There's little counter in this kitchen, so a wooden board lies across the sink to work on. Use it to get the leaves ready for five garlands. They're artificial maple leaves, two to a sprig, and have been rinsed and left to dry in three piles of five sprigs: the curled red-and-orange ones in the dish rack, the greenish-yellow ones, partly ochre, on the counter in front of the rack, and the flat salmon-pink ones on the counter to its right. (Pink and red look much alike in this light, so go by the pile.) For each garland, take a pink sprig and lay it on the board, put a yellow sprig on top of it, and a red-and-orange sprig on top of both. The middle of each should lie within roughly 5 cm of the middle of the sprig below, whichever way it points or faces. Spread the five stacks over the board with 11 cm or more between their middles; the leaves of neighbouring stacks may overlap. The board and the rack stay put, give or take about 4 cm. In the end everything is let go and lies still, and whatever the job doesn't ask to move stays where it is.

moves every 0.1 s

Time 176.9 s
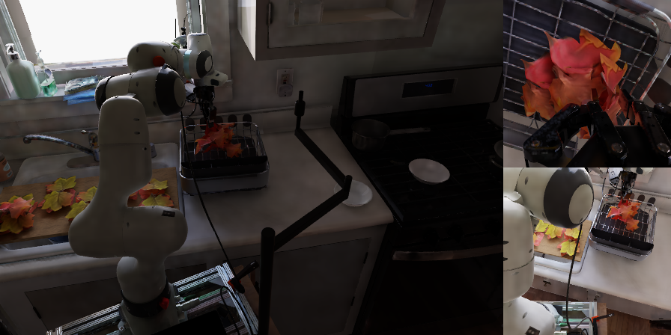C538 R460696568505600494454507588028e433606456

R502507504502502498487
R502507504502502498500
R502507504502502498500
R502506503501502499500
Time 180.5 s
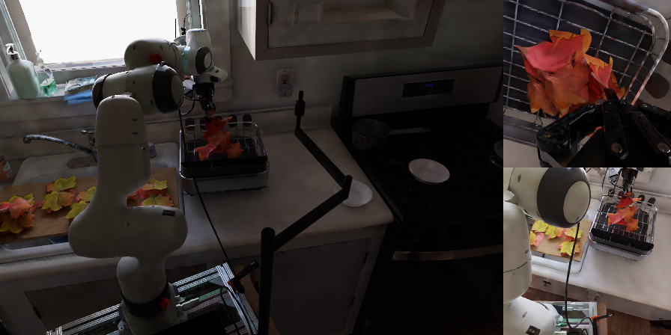C538 R460692568505600496456506590002e433604454

R499493492
R499495491
R501498491
R502500493
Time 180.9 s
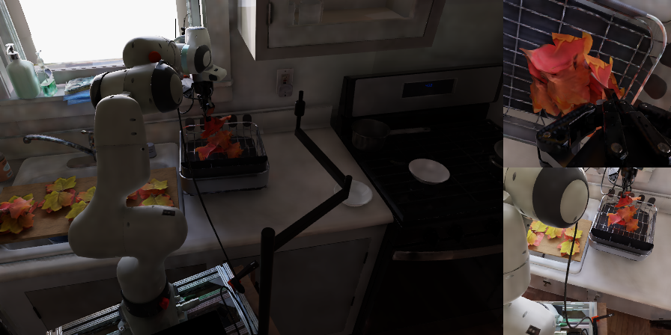C538 R459690566505600496456505590002e432602453

R502501496
R502501499
R501501501
R500501503
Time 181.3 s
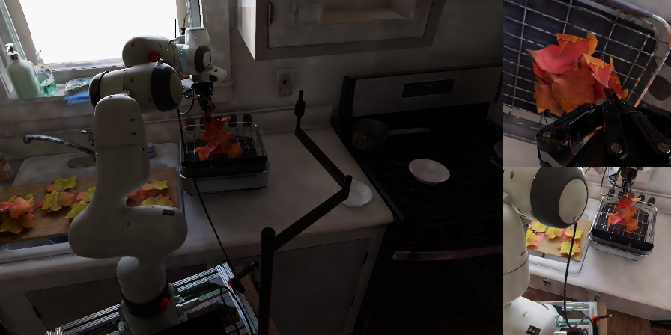C538 R460690565506600496455506589002e432601452

R500500503
R500500503
R501500503
R501500503
R501500503
R501501503
R501501502
R501501502
hold
R500495502
R500490501
R498478500
R496469496
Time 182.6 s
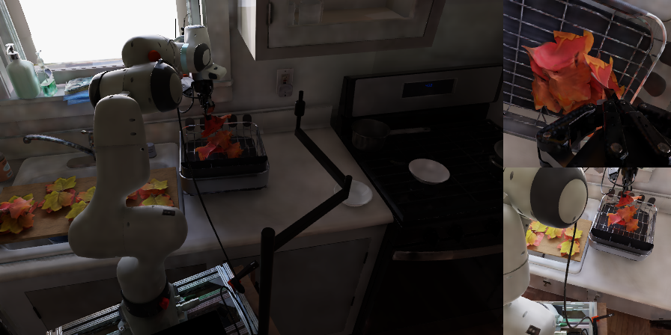C538 R460688567506600497455505589002e432601452

R487462487498498502498
R478458479497497503498
R465461470496494505498
R455466462495490507498
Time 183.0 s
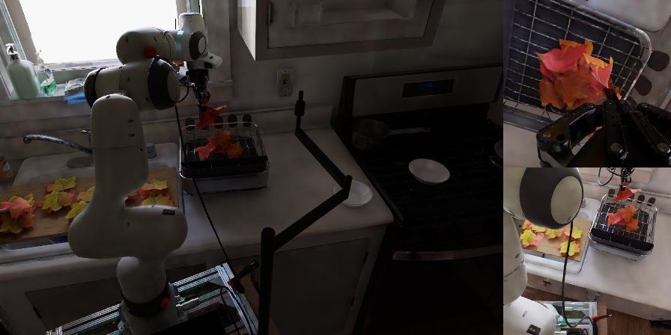C538 R454677564504600497453505588002e431597448

R446475454494485511498
R440482448493481514498
R436489443493478518498
R432493441494476521498
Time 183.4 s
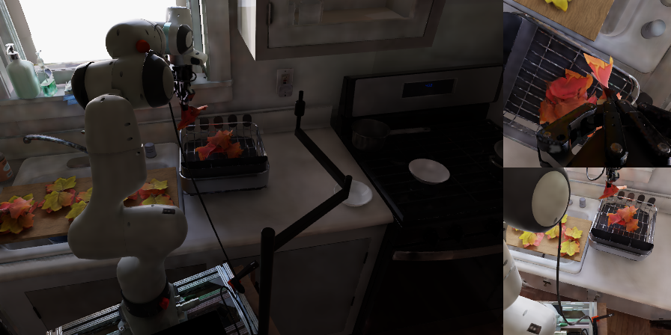C538 R438671553495599491438504578002e430591440

R429497440495475523498
R428498440496475524498
R427501440498475525498
R428502441499475525498
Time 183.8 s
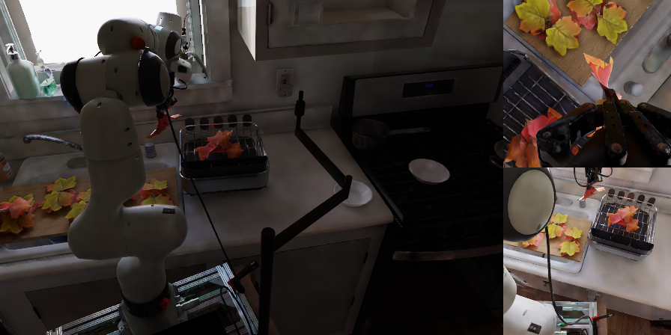C538 R417672539477596484421491560002e429586432

R428505442500475526498
R429506444502476526498
R428509447503477526498
R429511449505478526498
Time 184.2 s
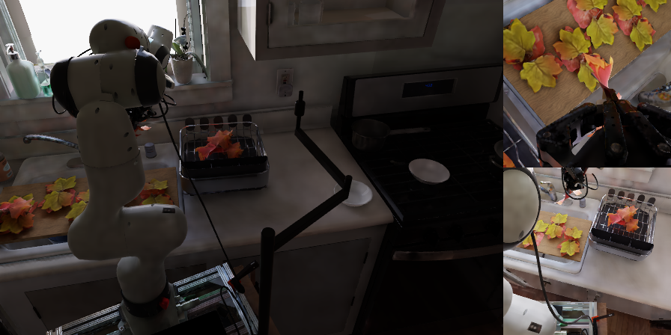C538 R396675524460588475413472539002e428583425

R428514452507479527498
R428516454508480527498
R429517455509481527498
R431517457509482527498
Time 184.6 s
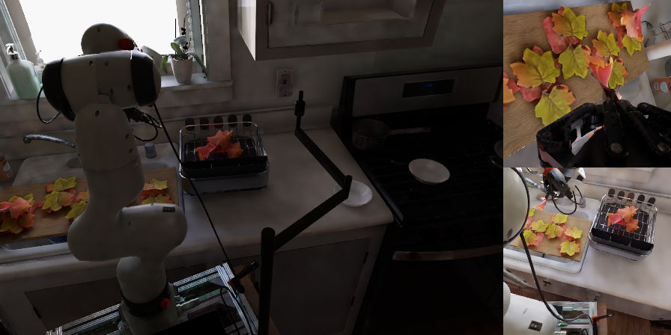C538 R374681511445577469417448518002e427581422

R434519459510484526498
R437521462510485526498
R442525466510488522498
R446530470509491519498
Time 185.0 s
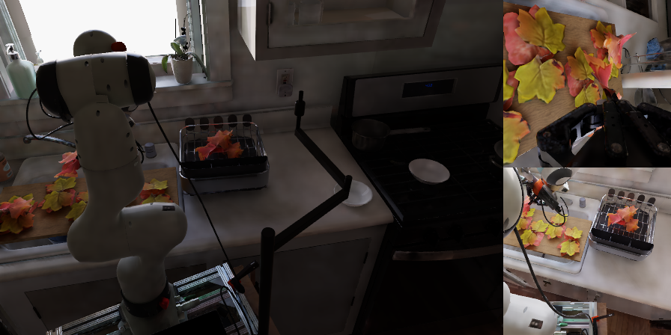C538 R357686500435567465428431502002e424582422

R455536478507494515498
R463539483505496512498
R475538491504498508498
R483535497503500506498
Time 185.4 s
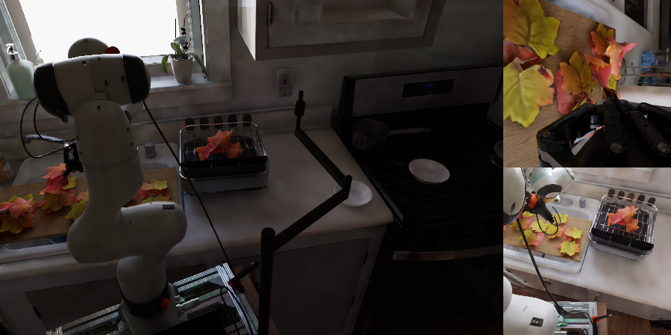C538 R345699492430561463436423493002e420584427

R490528501502501505498
R493522503502502504498
R495515504502502504498
R495511505501502503498
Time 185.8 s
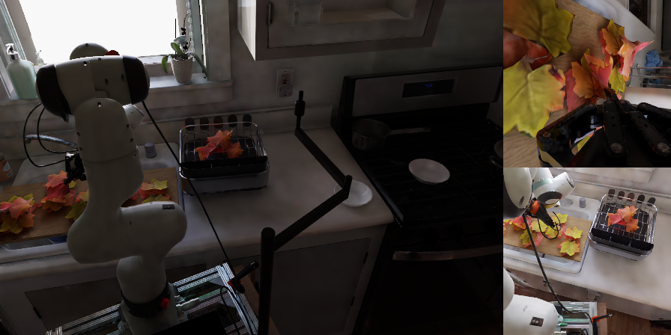C538 R344707491429560463438422493002e419586431

R495505504501502503498
R495502505501502503498
R494499505502502503498
R494499505502502503498
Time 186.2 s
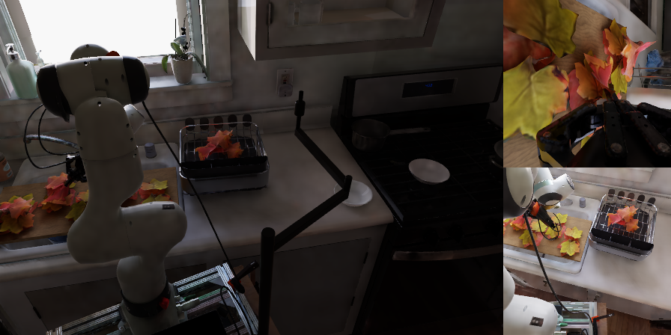C538 R344708491429560463438422493002e418587432

R495499505502502503520
R495499505502502503520
R496499504501501502518
R497500502500501501510
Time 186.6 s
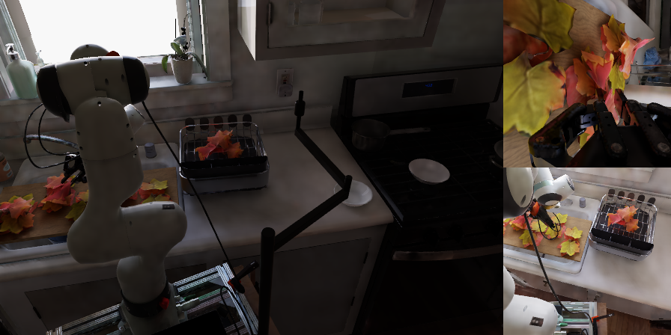C538 R343708492428559465439421493021e418587432

hold
hold
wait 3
R505496503
R510492505
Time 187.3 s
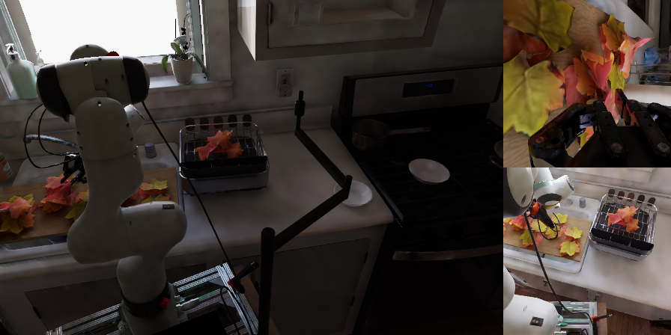C538 R343708493427559465439421493022e418587432

R521483510
R531475514
R545467517500499498500
R555462520501498497500
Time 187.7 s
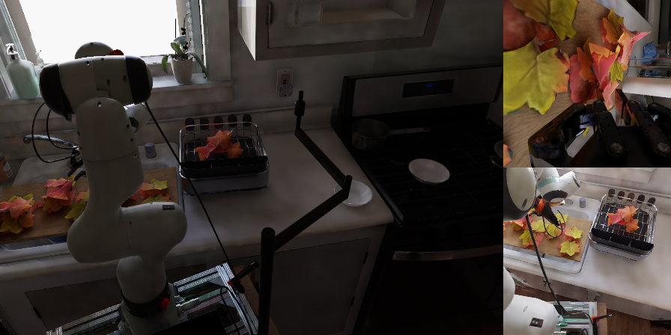C538 R350703499427560467440421492022e421586431

R563463522503498492540
R567466523505498488540
R567472524508497483540
R567476524510497480540
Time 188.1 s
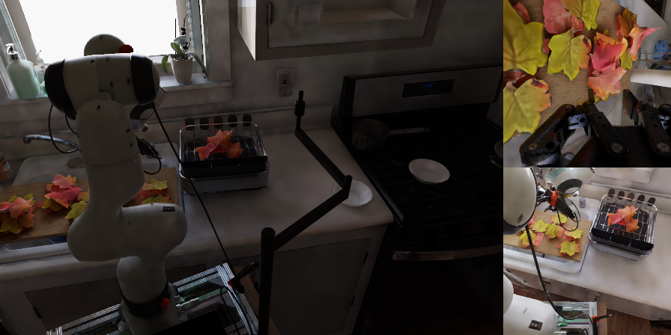C538 R368696509434570472432429483046e425584427

R568481525511496477534
R570484528513497475525
R571487531514497474517
R573488533514498474509
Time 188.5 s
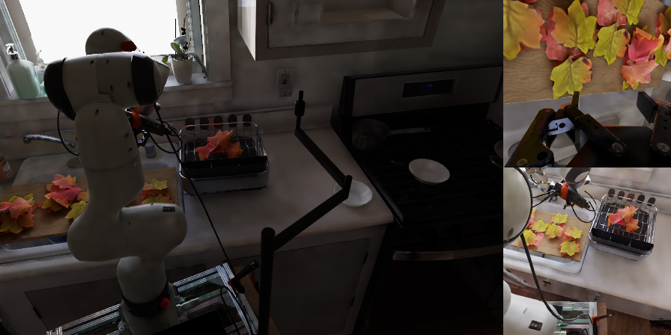C538 R388692519453586482419450470075e427582423

R574489533514498474500
R575490534514498473500
R575491534514498473500
R575491534514497473500
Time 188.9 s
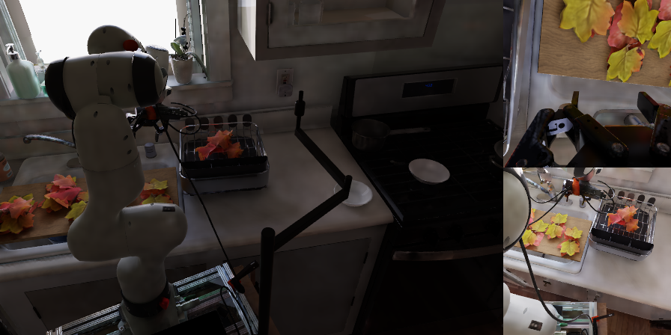C538 R408690531477597496411477460076e428581422

R575490534514497473500
R576490535514497473500
R575490535513498473500
R574491535513498473500
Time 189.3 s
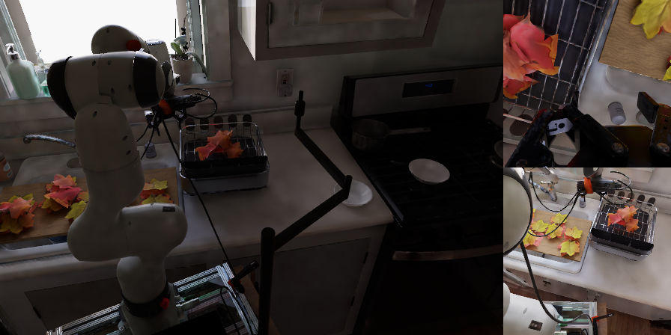C538 R429687542503599511411508455076e429581422

R573493536511499476500
R572494537509499478500
R566495534506500484500
R561495532504501488500
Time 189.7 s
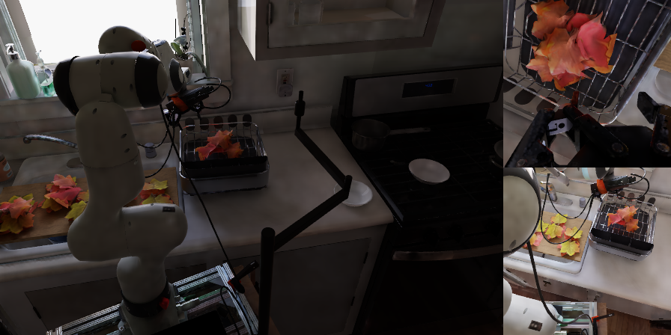C538 R447686551521596521416528455076e430583426

R548496526502501492500
R538497521501500494500
R526497514500499495500
R518498508500499496500
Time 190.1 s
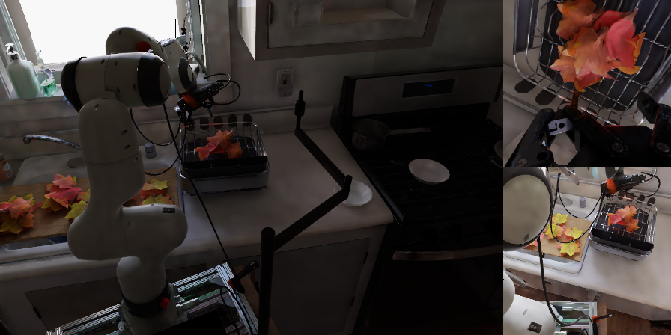C538 R456685557524594522416532456076e431585430

R513498504500500496500
R512498502500500497500
R512497501499500497500
R512497501499500497500
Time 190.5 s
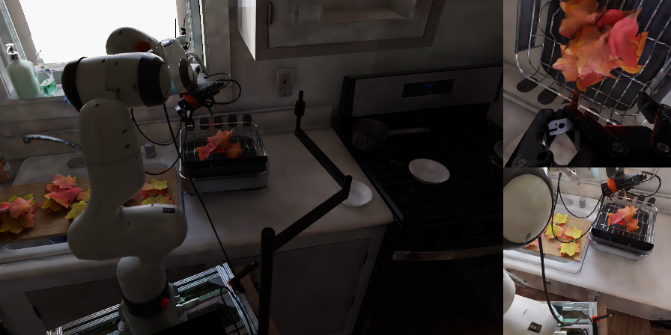C538 R456685558525594523417533456076e431585431

R511498500
R508499499
R504500499
hold
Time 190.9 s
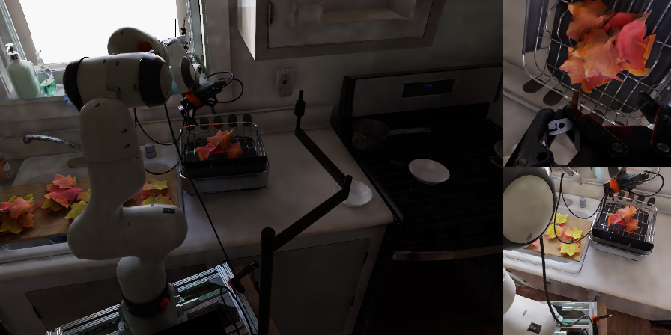C538 R459685558527594523417535456076e431585431

hold
R499500498
R498500499
R498500499
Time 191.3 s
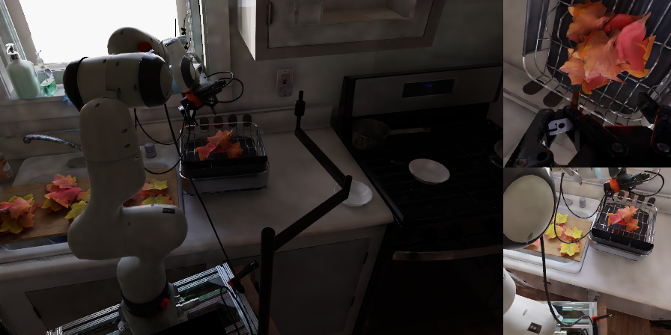C538 R459685558527594522417534456076e431585431

R498500499
R498500499
R498500500
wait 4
R502505501
R504511502
R507524505
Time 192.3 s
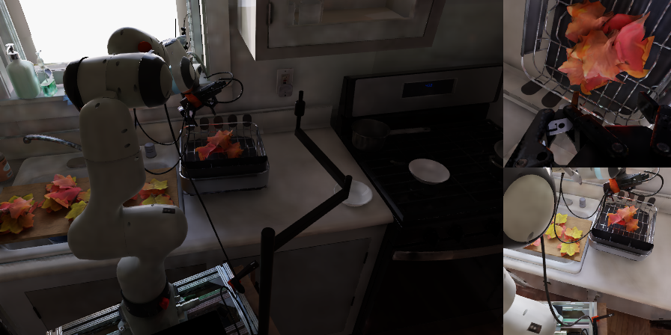C538 R459686558527594521417534455076e431586432

R511535508
R513540512
R515542514
R513536513503500501500
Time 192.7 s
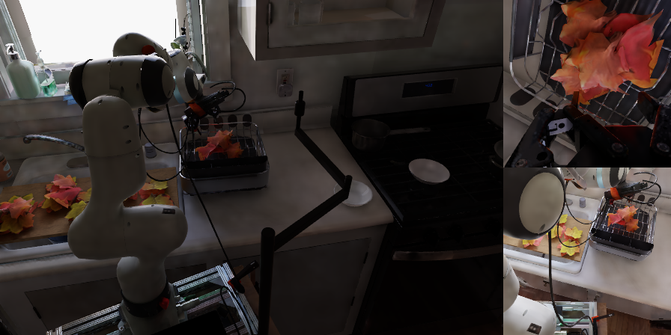C538 R461695559528594520418534455076e431589437

R511530513503500501500
R509521512503500501500
R507515511503500501500
R505508509503500502500
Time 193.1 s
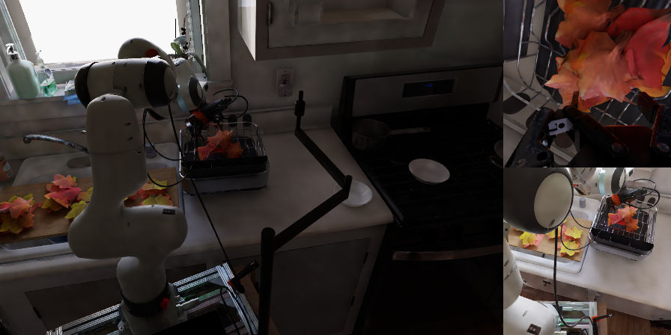C538 R464704561528594520418535455076e431592442

R504504508503500502500
R503502506503500502500
R502501506503500502500
R502501505503500502500
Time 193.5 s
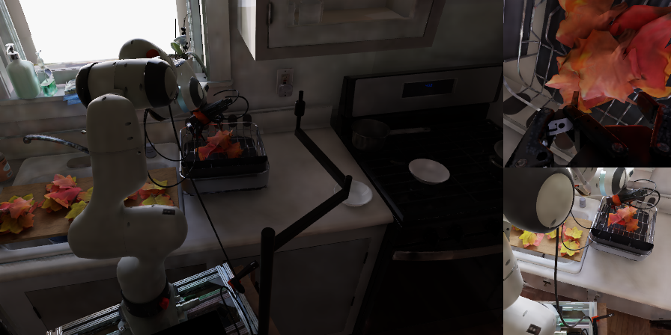C538 R464704561528594521418535455076e431593442

R502501505503500502500
R502502503502500502467
R501502502501499501467
R500501500500499501469
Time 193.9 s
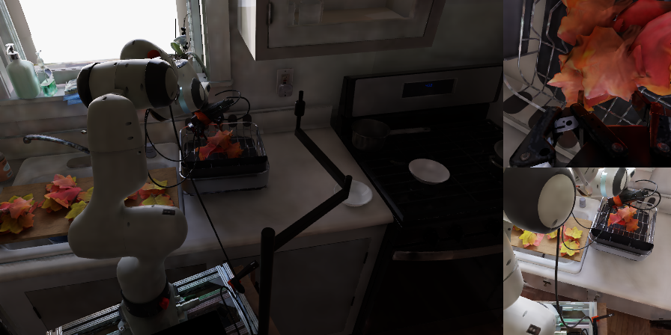C538 R465705562527594522417535456064e432593443

R499501500500500500479
R499500499500500500487
R499500499500500500489
R499500499500500500489
R499500499500500500489
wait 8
R501497497
R503493496
R505488495
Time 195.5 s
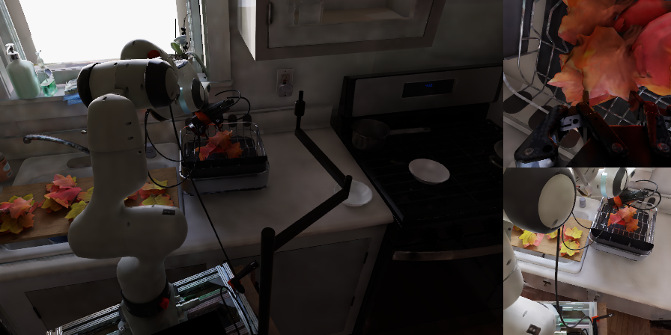C538 R465705563527594523417535455054e432593443

R506482494
R504472493
R502464491
R492458485498499501490
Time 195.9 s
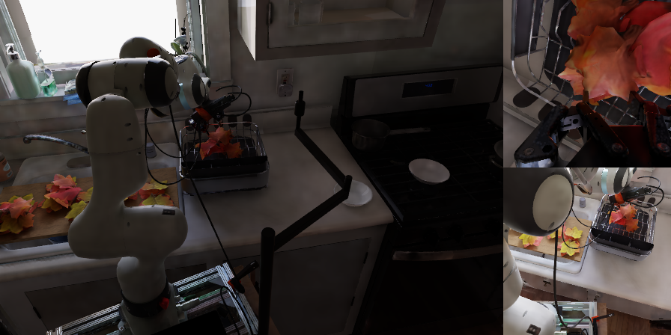C538 R466699563527593524418535456054e432591440

R484454480497498501490
R469456471495497502490
R458460464494495502490
R447467457493492504490
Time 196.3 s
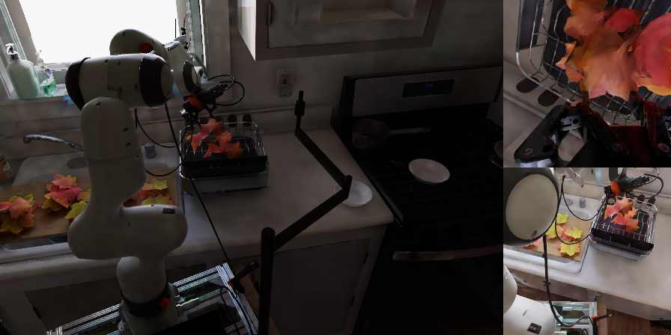C538 R457687558524594523419533452054e431586432

R441473452492490504490
R437479448491488505490
R434483445490487506490
R433487444490486507490
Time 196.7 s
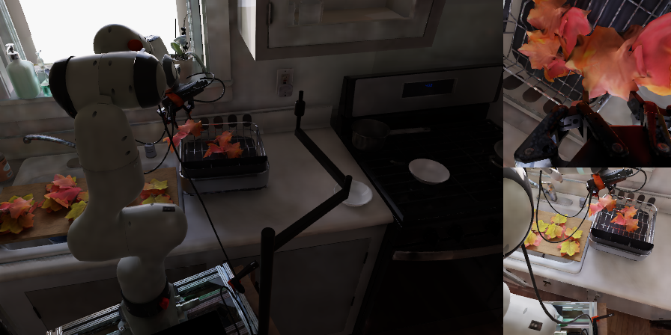C538 R436682546517597518424524440054e430581421

R432490443490485508490
R432493444491484508490
R433496444492484508490
R433499445492484508490
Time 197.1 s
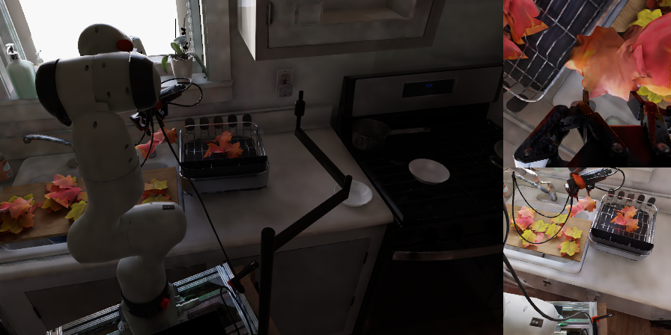C538 R414682532506599512433513427054e429578412

R433502445493485508490
R433505445493485508490
R433507446493484508490
R434509447494484509490
